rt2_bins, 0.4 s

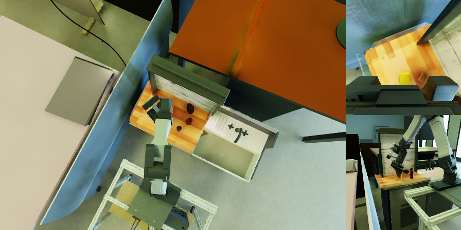R 334 159 41, 16 39 -91, 92 -39 -1, 43. Camera 196 27 1287, 14 7 -99, 44 -90 0

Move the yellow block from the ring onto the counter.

0 126 130 128 128 128 128 113
